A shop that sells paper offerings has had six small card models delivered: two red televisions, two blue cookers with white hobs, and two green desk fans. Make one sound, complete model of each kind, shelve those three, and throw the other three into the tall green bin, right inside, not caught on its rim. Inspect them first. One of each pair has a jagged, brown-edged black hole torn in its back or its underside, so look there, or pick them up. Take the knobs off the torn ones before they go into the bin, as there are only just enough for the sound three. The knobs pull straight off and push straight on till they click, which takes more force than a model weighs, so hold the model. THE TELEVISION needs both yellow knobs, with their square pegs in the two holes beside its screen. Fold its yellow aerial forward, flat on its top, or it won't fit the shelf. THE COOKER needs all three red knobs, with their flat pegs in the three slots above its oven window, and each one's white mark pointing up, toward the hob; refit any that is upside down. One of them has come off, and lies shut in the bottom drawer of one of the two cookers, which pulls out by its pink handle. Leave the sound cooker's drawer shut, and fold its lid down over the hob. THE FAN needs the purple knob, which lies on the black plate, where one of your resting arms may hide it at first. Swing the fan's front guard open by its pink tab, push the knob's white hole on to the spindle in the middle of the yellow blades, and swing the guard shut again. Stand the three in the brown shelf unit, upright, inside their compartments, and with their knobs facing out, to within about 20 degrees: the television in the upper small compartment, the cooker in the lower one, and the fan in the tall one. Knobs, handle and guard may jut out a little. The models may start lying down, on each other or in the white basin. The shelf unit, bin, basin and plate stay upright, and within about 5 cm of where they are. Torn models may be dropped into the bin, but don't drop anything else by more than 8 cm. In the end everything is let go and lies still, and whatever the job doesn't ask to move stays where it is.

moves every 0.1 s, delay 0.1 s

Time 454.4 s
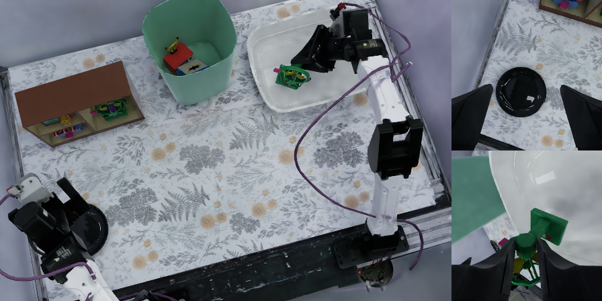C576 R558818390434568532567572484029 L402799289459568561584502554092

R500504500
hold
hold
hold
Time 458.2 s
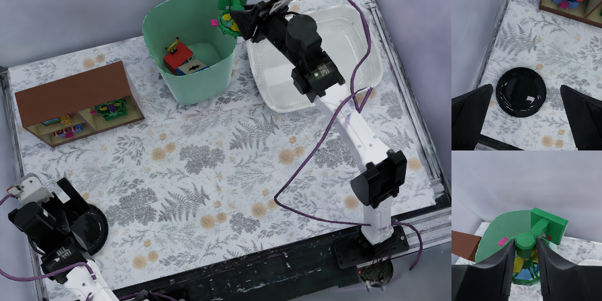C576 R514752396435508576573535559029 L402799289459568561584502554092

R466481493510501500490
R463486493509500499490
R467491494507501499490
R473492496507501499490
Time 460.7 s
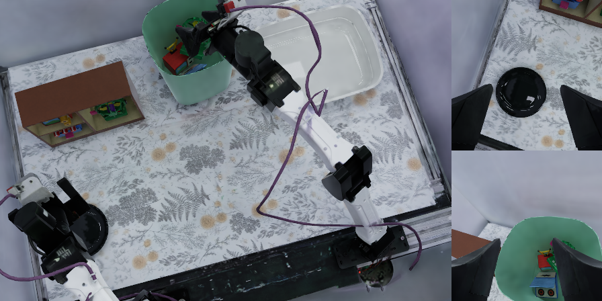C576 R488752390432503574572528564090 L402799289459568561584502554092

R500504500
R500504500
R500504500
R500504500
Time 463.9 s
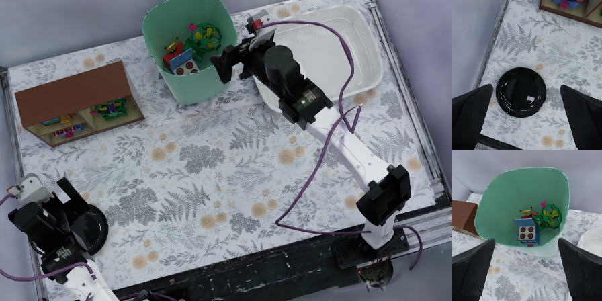C576 R511767377438529572578525557091 L402799289459568561584502554092

R539486482502500495500
R540486481503500495500
R539492480501500495500
R543494479501500494500
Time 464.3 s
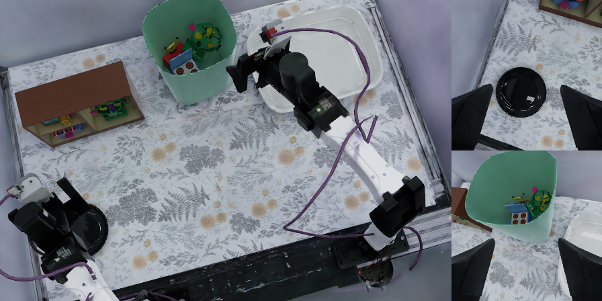C576 R521769371440535572580523556091 L402799289459568561584502554092

R543494479501500494500
R546498477500499493500
R547499476500500492500
R546500475500499492500
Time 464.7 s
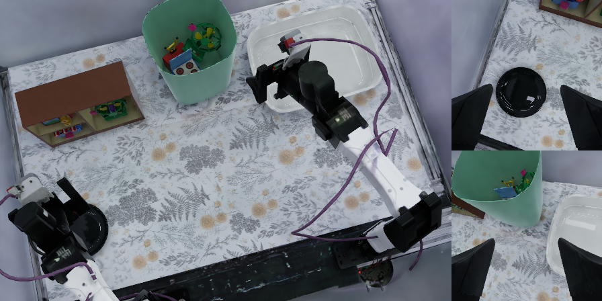C576 R531771366443540571582520554091 L402799289459568561584502554092

R545502474500499492500
R545504474499499492500
R545506474499499492500
R544506474499499492500
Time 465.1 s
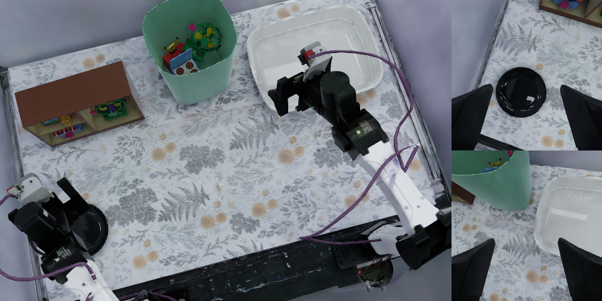C576 R546775358447548571584517552091 L402799289459568561584502554092

R544508474499499492500
R543508474499499492500
R543509474499499491500
R542510473498499491500
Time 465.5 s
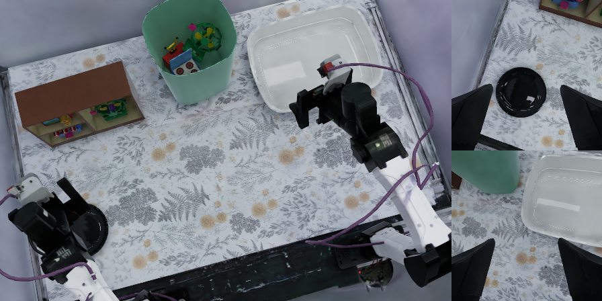C576 R557778352452553570586513549091 L402799289459568561584502554092

R542511472498498491500
R542512472498498491500
R529508479499497493500
R528508479499497493500
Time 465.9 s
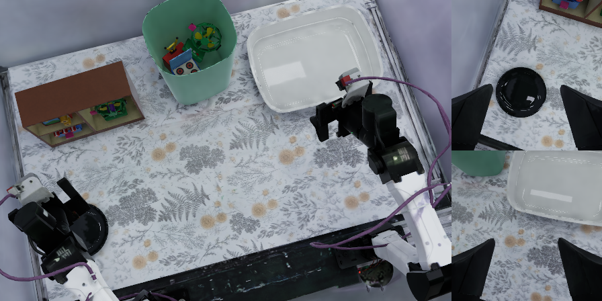C576 R571783343458559569588508547091 L402799289459568561584502554092

R528509478498497493500
R534513476497498493500
R528509479498498494500
R523507480499497495500
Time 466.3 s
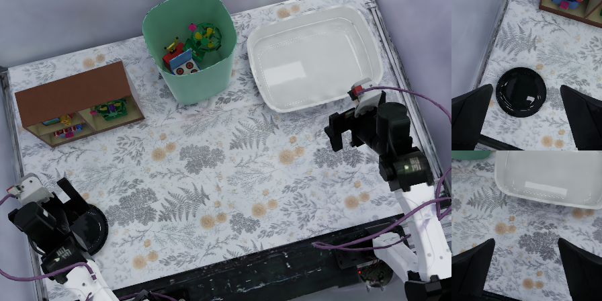C576 R578786339461563568589506546091 L402799289459568561584502554092

R518506483499497495500
R518507484499497495500
R516506486499497496500
R512504487500497496500
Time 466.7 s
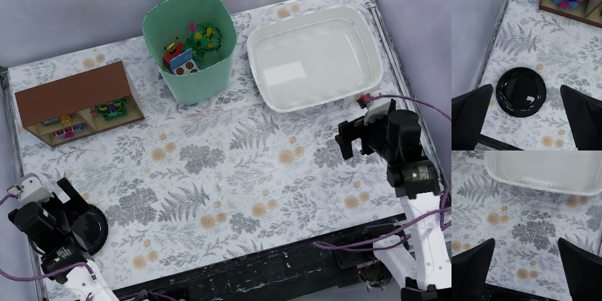C576 R584788334464566566589503545091 L402799289459568561584502554092

R510503489500497497500
R508502490500497497500
R509502492500498498500
R509502492500498498500
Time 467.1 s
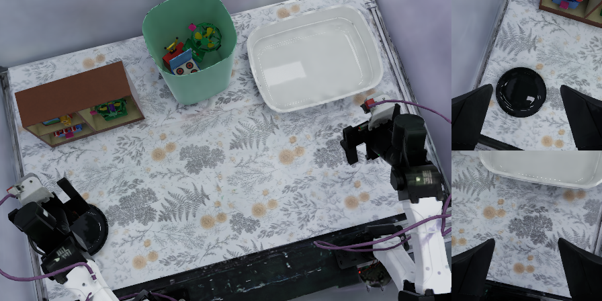C576 R587789332466567566589502545091 L402799289459568561584502554092

R508503492500498498500
R505501493501497498500
R503500495501497499500
R501498496501497499500
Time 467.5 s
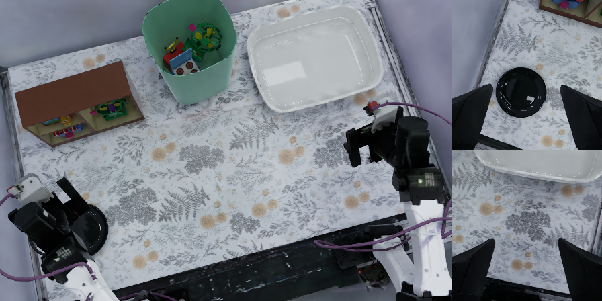C576 R589791330467568565590501545091 L402799289459568561584502554092

R501498497
R501498497
R501498498
R501498498
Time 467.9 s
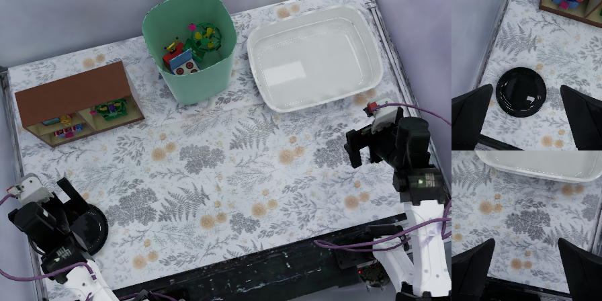C576 R589791330466568565589501545091 L402799289459568561584502554092

R500498499
R499498499
hold
hold
